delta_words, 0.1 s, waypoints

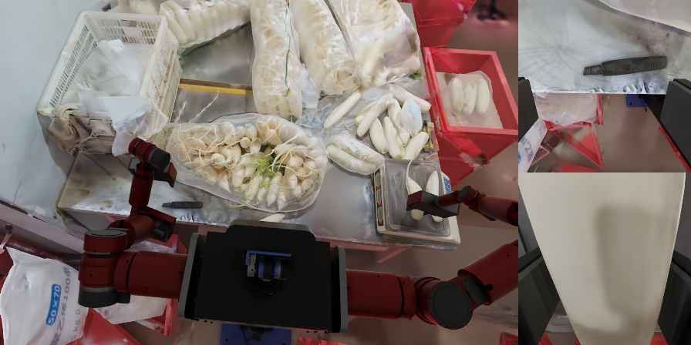R 648 1167 434, -8 98 18, 95 13 -29, 47. L -373 1113 525, 1 100 3, 99 0 -11, 78. Camera 1317, 1 89 46, 100 -1 0

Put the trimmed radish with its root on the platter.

R right 15 down 1 near 9 tipaway 0 close 46
